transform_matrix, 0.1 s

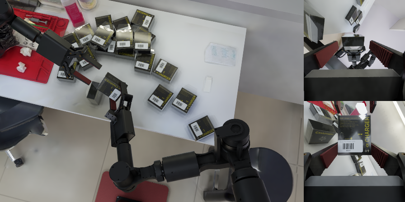R 481 95 157, 86 37 -35, 50 -45 74, 73. L 506 180 196, -27 -90 -35, 50 -44 75, 83. Camera 208 -105 1130, 26 6 -96, 23 -97 0
right matrix: -0.116 0.498 0.859 0.481 0.813 -0.449 0.370 0.095 0.570 0.742 -0.353 0.157; gripper: 0.073
left matrix: 0.824 0.496 -0.274 0.506 -0.031 -0.445 -0.895 0.180 -0.566 0.746 -0.351 0.196; gripper: 0.083

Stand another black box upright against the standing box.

right matrix: -0.116 0.498 0.859 0.479 0.813 -0.449 0.370 0.096 0.570 0.742 -0.353 0.158; gripper: 0.069
left matrix: 0.823 0.496 -0.275 0.502 -0.031 -0.445 -0.895 0.169 -0.567 0.746 -0.350 0.191; gripper: 0.086
